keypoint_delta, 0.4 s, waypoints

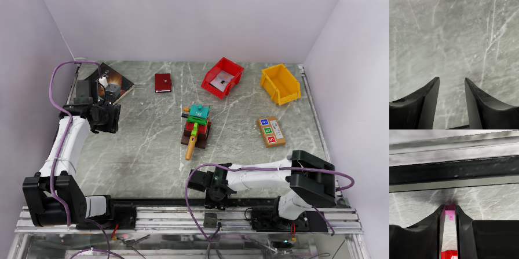R 106 940 312, 1 100 9, -100 0 9, 16. L -275 803 496, 14 83 54, 97 0 -24, 37. Camera 953, 3 85 52, 100 -3 0

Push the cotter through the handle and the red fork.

R500483500485500501517500498 L501499501504501498495501501
